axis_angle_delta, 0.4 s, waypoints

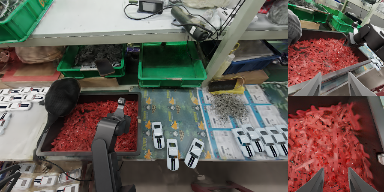R 685 -160 88, 50 -10 -86, -23 -97 -2, 34. L 472 139 213, 78 -60 -17, -51 -77 38, 38. Camera 484 -276 634, 52 3 -85, 0 -100 -4

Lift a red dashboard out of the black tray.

right position: -0.1 0.0 -4.4; rotation: -0.65 0.40 0.64 0.9; gripper: 3.6
left position: 0.0 0.0 0.0; gripper: 3.8
